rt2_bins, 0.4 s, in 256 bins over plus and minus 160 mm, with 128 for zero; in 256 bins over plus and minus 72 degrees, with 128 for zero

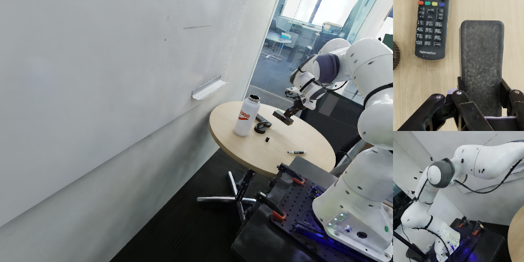R 369 -677 80, 32 -6 -95, -24 -97 -2, 42. Camera 165 678 685, 42 -71 -56, -77 -61 19

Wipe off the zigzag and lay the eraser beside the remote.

0 127 127 96 128 129 125 247
